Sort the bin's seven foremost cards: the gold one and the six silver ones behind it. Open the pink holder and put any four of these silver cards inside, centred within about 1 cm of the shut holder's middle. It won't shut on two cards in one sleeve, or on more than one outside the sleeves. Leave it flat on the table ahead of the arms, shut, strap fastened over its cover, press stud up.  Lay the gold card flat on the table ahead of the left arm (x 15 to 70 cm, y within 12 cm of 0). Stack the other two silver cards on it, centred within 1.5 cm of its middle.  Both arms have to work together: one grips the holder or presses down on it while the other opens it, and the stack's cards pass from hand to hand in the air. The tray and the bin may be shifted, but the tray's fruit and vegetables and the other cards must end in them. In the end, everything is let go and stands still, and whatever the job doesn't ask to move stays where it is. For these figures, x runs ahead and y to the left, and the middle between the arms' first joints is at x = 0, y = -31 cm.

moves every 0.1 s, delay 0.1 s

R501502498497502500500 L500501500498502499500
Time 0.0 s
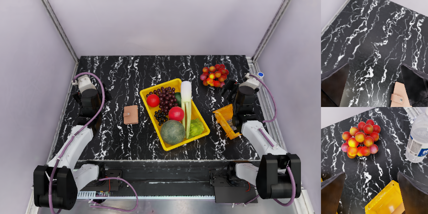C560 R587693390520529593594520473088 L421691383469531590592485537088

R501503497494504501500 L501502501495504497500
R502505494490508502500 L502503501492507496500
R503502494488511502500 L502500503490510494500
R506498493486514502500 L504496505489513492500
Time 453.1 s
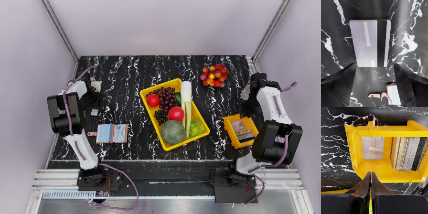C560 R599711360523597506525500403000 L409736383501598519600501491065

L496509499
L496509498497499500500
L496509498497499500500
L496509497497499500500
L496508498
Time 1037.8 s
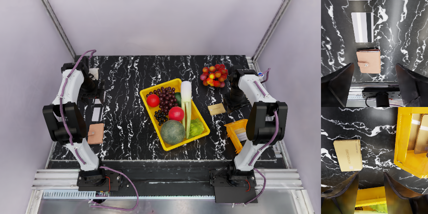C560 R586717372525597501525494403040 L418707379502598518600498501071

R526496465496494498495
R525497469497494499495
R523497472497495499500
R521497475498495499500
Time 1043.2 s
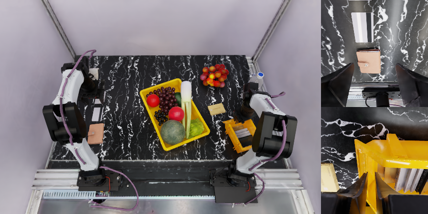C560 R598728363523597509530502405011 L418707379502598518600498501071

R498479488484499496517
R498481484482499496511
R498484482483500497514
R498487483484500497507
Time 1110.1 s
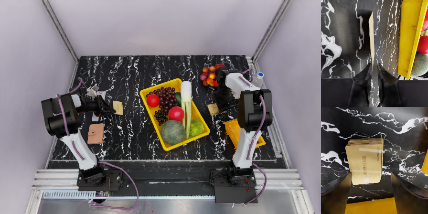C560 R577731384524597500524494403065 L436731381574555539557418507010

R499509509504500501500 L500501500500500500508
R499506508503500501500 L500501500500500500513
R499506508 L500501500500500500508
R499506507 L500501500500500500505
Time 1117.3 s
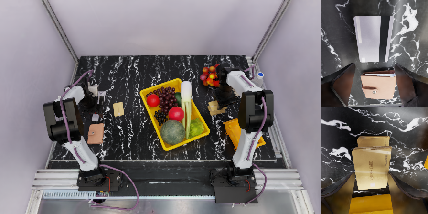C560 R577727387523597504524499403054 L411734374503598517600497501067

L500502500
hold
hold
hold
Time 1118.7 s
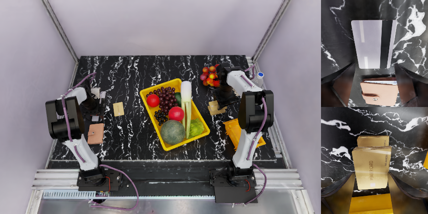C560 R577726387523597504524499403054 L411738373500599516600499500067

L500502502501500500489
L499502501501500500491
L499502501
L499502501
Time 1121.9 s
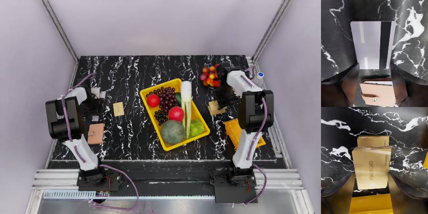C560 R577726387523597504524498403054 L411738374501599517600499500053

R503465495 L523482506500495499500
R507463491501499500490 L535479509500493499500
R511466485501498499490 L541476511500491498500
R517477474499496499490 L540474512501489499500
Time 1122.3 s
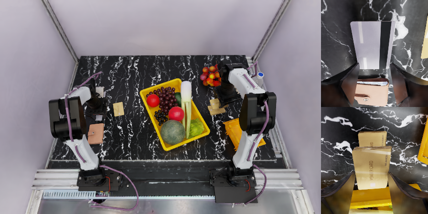C560 R577719386523597506524500403054 L418737375501599516600499501053

R521487468498495499490 L539474512500487499500
R524497461496494499490 L538475510500486499500
R525502461496494499490 L539476509499485499500
R524503464497494499490 L536481508499485499500
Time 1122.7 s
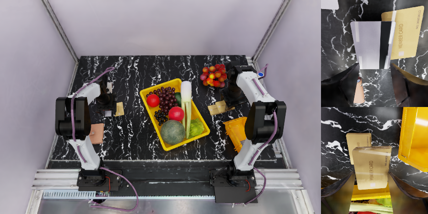C560 R583714377524597506526500403054 L431733379500598518600498508053

R523502467499494500490 L533484506498485499500
R522502469500494500490 L521493503498488499500
R522502469500494500490 L511500501498491499500
R521502470500495500490 L503504500499493500500
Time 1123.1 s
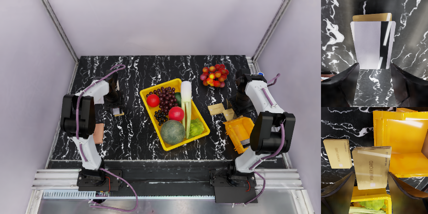C560 R590713365524597505528498404054 L440733381500599517599497517053

R521503470500495500490 L501506501500495500500
R521504470500496500490 L500503501500497500500
R520505470499496500490
R514509479499497501490 L500495500
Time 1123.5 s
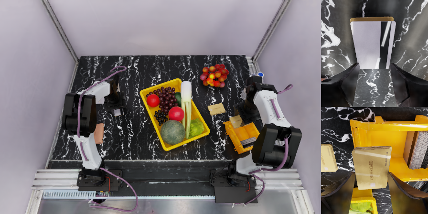C560 R597713355524597506529498404054 L441736381499599517598497520053

R508513488499497501490 L500493500
R503513497499497501490 L500493499
R501511500499497501490 L500493499
R502507502 L500493499
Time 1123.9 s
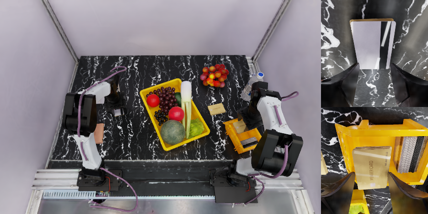C560 R599715351524597505530498405054 L441736382499599517598497521053

R502506501 L499493499
R501506500 L500493501
R501506500 L500493502
R501506500 L500494504
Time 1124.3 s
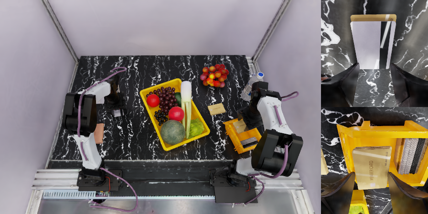C560 R599715351524597506531499405054 L441736380499599514598498522053

R500505500 L500495504
R500504500 L500495503
R500503500 L500496503
L500496502
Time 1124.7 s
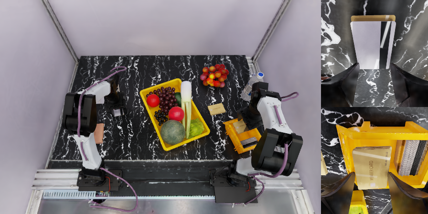C560 R600716351523597506532498405054 L441736381499599515598498522053

L500497502
L500498501
hold
hold
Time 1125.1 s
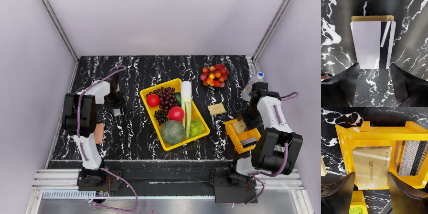C560 R600716351523597506532498405054 L441735381499599516598497522053

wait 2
R500506500 L500504501
R500513500 L500508502
R501520499 L500510502
R501523500 L500512502
R502522503 L499512501
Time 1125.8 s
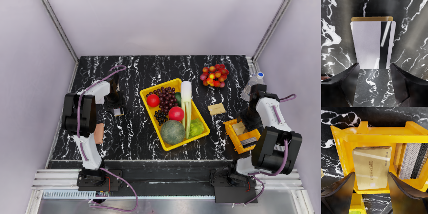C560 R599720350523597504532497405054 L441735382499599517598497522053

R502521505 L499512499
R502521505503500499490 L499512497
R502521505 L499512497
R502520505 L499512496
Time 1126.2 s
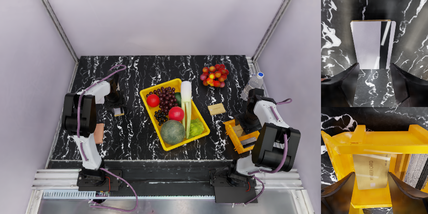C560 R600727350523597504531496405054 L441735383499598518598497522053

R502519506 L499512496
R502516506 L500512496
R501515505 L500511495
R501511505 L499510494497500501500
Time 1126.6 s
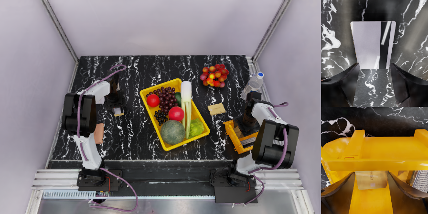C560 R600733350523597504531497405054 L441735383499598519598496522053

R501510504 L499507495
R501506504 L499502498
R501503503
R500502502
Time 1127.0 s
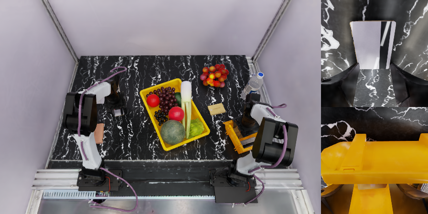C560 R600736350523597505531497405054 L441737382499599517598497522053

R500502502
R500502502
R501501502
R500502502
R500502502
R501501502
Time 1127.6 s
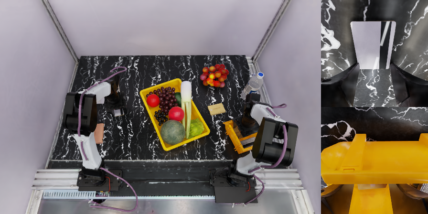C560 R600736350523597505531497405054 L440737382498599517598498522053

R501501502
R500501502
R501501502
R501501502
R500501502501500500514 L501500500500500500514
R500501502
R501501502501500500496
R500498500499500500488 L501500500500500500491
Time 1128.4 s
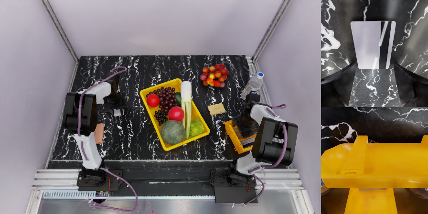C560 R600736351523597506531499405064 L440737382498599517598498522065

R499497498499500500491 L501500500500500500490
R499498498 L501500500500500500492
R499498498
R499498498
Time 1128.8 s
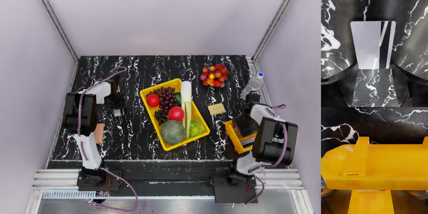C560 R600737351524597507531499405057 L440737382498599517598498522057

R499498498
R499498498499500500505 L500500500500500500509
R500498499499500500505 L500500500500500500509
R500498499499500500505 L500500500500500500508
R500498501
R501497503
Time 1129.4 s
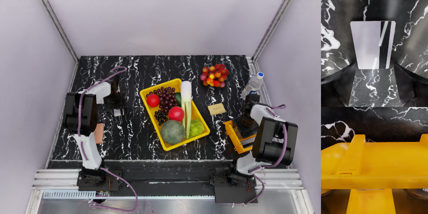C560 R600737350523597505531497405061 L441737382498599517598498522065

R501497504
R502498504
R501499503
R501493502 L500492500
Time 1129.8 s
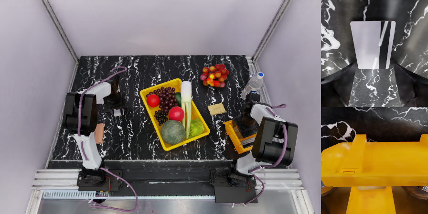C560 R600736350523597505531497405061 L441737382498599517598498522065

R500486501 L500484500
R501479501 L498477501
R500475500 L497469503501499500500
R499468499 L486468513502501500500
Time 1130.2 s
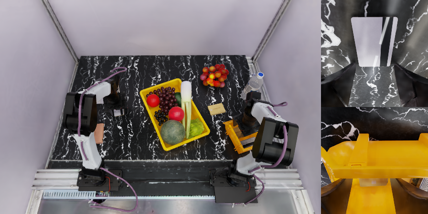C560 R600733352523597505531497405061 L440737381498599514598499522065

R498463498 L475470519503504500500
R497461498 L464475525503506500500
R496461497 L455483526502508500500
R489470504 L454491525499510500500
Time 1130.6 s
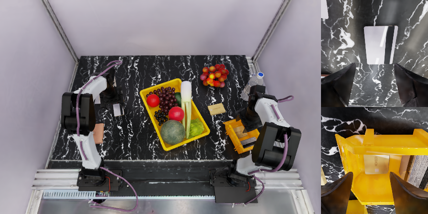C560 R601722354524597507531499405061 L434730387497598518598499520065

R484479511 L457495523498512500500
R478489521 L459495523498514499500
R476498528497501501500 L460492524499515499500
R476504532497503500500 L461493523500515499500
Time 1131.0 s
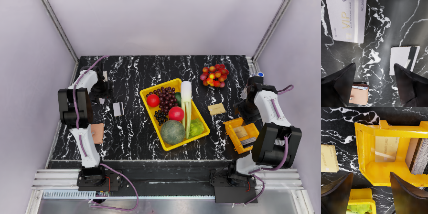C560 R596714360523597508534500406061 L421730395497598517599501514065

R476503534498505500500 L464496520500514499500
R477502535499506499500 L476504511499511498500
R477501536499508499500 L487510505499508498500
R478503534499509498500 L496513501499506497500
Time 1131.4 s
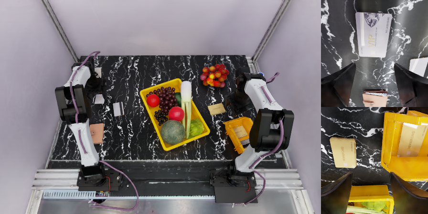C560 R587714372521597508533500406061 L411731401497599517600502504065

R479505532498510498500 L499513502501504497500
R484511523498508498500 L499510502501503497500
R489516516498507498500 L498508501501502497500
R494523508498505498500 L498504502501502498500
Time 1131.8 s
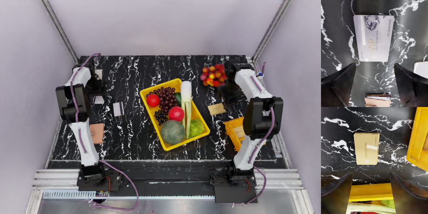C560 R580716383521597507527501404061 L411734401498599516600502502065

R497526507499503498500 L498502502501502498500
R497528508500502497500 L498501501501502498500
R497530507 L498501500501502498500
R498531503 L498501500
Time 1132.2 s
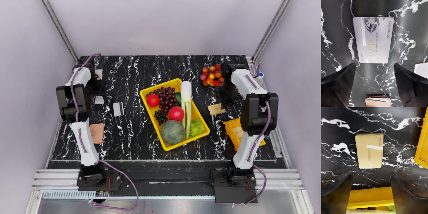C560 R578721386521598505525499403061 L411734401499599517600501501065

R499530500 L498501500
R501523499
R501516498
R501512497
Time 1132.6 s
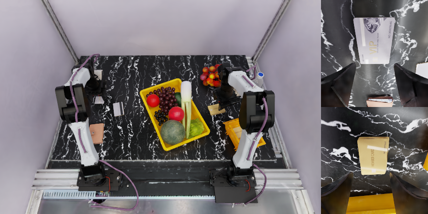C560 R577727387522597505524500403061 L410735401500599517600500500065

R502511495
R502511494498500498500
R502511494498500498500
R502510494498500498500
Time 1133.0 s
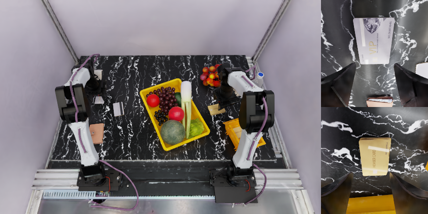C560 R577728387522597506524500403061 L410735401501599517600500500065

R501506497
R501503499
hold
hold
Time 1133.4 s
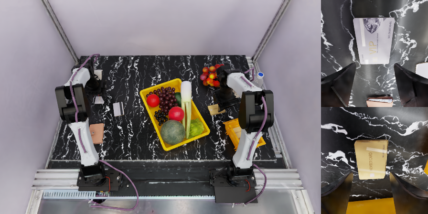C560 R578729386524597504524499403061 L410735401501599517600500500065

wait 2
R500504500
R499508500
R499512501
R499514502
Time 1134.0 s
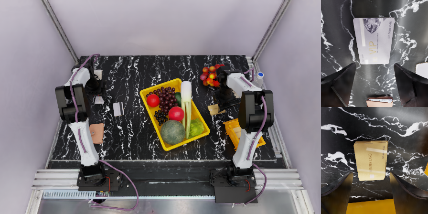C560 R578731386524597504524498403061 L410735401501599517600500500065

R499512503
R499510503
R499508503
R499508503
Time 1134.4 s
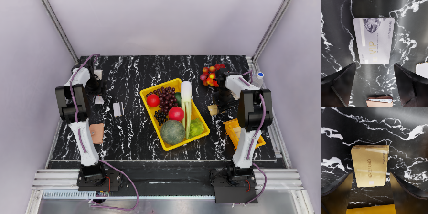C560 R578735386524597503524497403061 L410735401501599517600500500065

R499505502
R499503502
R499501502
R499500502
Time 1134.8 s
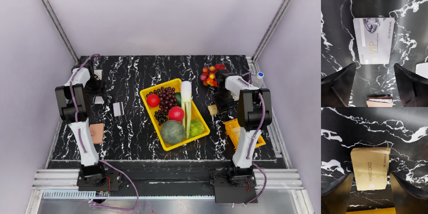C560 R578736386524597504524498403061 L410735401501599517600500500065

hold
hold
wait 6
R500499501500499500490
R499499501500499500490
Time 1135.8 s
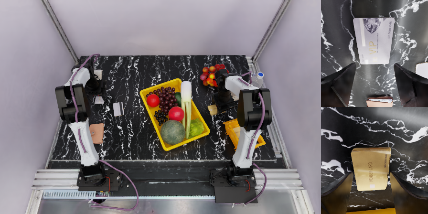C560 R578737386524597504524498403061 L410735401501599517600500500065

R499499501500499500492
hold
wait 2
R500499501500500500490
hold
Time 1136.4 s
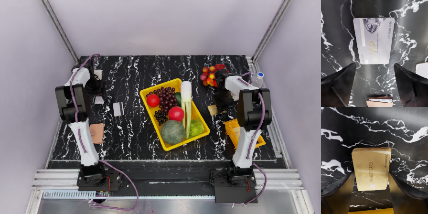C560 R577737386524597504524498403056 L410735401501599517600500500065

hold
hold
hold
hold
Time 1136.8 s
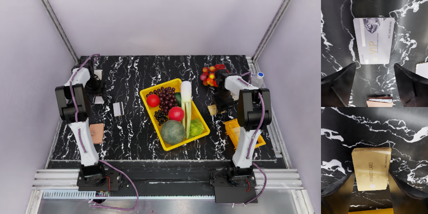C560 R577737387524597504524498403055 L410735401500599517600500500065

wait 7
R500496500
R500492500
R500485499
R501479497
R501470494
R502462492
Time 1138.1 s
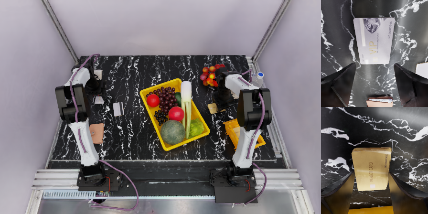C560 R577734388524597505524499403055 L410735401500599517600500500065

R502455491
R502450490
R504451487
R506455483
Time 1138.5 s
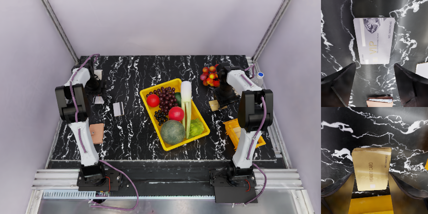C560 R577725388524597505524499403055 L410735401500599517600500500065

R512466473499498500490
R517474466499496500490
R523482460499495500490
R527490454498495500490
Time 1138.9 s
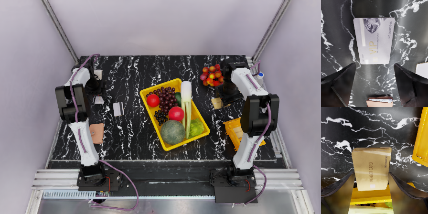C560 R579716384524597506526500403055 L410735401500599517600500500065

R527495454498495500490
R525497456499494500490
R524497459501494501490
R523497461501495501490
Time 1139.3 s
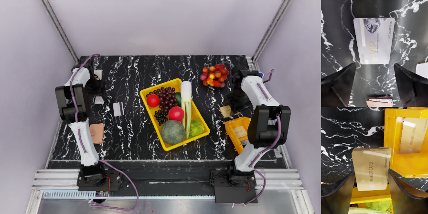C560 R588715370524597503529496404055 L410735401500599517600500500065

R523497462502496501490
R521498462501496501490
R520501462501497501490
R519502463501497502490
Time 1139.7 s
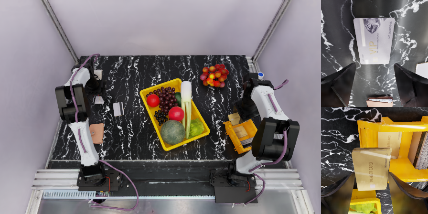C560 R596713359525597504530496405055 L410735401500599517600500500065

R512508474501498502490
R505512484501497502490
R498512493501497502490
R497509497502497503490
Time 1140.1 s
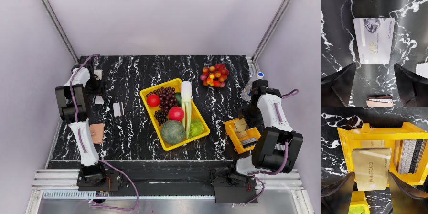C560 R601714352526597504530496405055 L410735401500599517600500500065

R497505498502498503490
R497504498502499503490
R497504496
R497504496
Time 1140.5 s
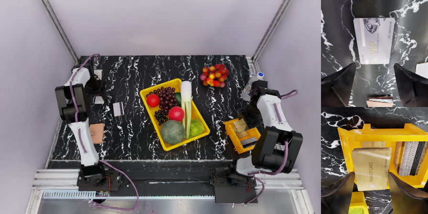C560 R600715352525597505531497405055 L410735401500599517600500500065

R497503496
R498501498
hold
hold
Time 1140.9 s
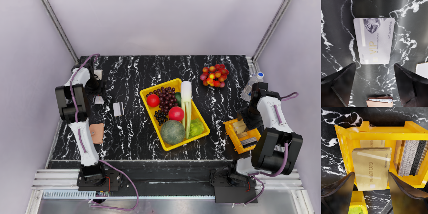C560 R600716351523597505531498405055 L410735401500599517600500500065

hold
hold
hold
R500505499
R501509499
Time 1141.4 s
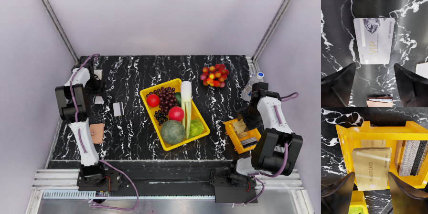C560 R600716351523597506532499405055 L410735401500599517600500500065

R501513499
R501514501
R501516503
R502517503
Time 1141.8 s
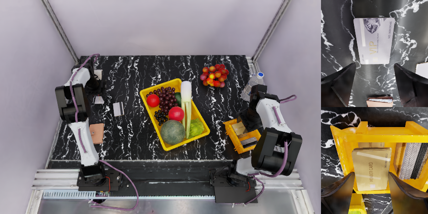C560 R599720350523597506531498405055 L410735401500599517600500500065

R502519503
R502520503
R501521503
R501521503
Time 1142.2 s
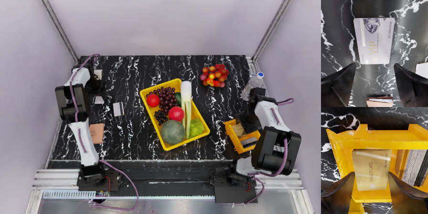C560 R600724350523597506531499405055 L410735401500599517600500500065

R501519503
R501517504
R501515504
R501513503
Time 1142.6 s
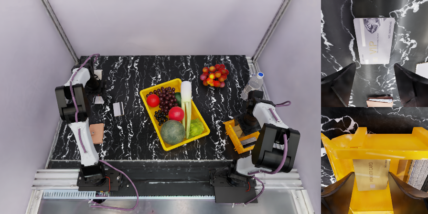C560 R600729350523597506531499405055 L410735401500599517600500500065

R501512502
R500512501
R500510501
R500508500
